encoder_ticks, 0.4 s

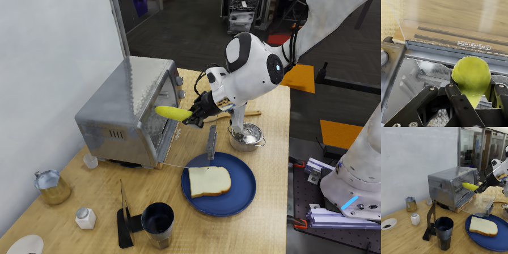R joints -26 -1 20 -139 -125 177 108, 551 -10 152, 67 -15 -73, -5 97 -24, 37. Camera 365 550 653, 22 -70 -68, -95 -30 0
1747,2032,2271,470,629,4058,3279,37

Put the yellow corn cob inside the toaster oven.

1756,2178,2298,606,617,3985,3280,0
